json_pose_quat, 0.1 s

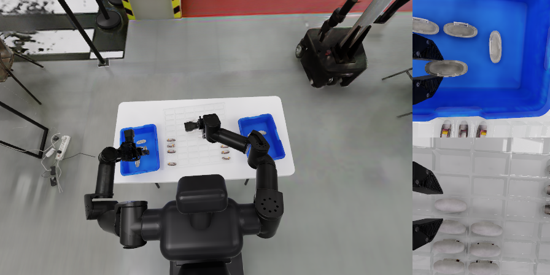R 527 -27 88, 13 9 -99, 98 13 14, 37. L 412 347 77, 25 -11 -96, 13 -98 14, 22. Camera 6 -22 1328, 37 -2 -93, -5 -100 0
{"right": {"position": [0.527, -0.027, 0.088], "rotation": [0.019, 0.656, 0.750, 0.080], "gripper": 0.037}, "left": {"position": [0.412, 0.347, 0.077], "rotation": [0.064, 0.987, 0.075, 0.123], "gripper": 0.022}}

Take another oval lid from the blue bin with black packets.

{"right": {"position": [0.511, -0.020, 0.117], "rotation": [0.020, 0.611, 0.777, 0.151]}, "left": {"position": [0.401, 0.336, 0.113], "rotation": [0.132, 0.981, 0.075, 0.121], "gripper": 0.011}}
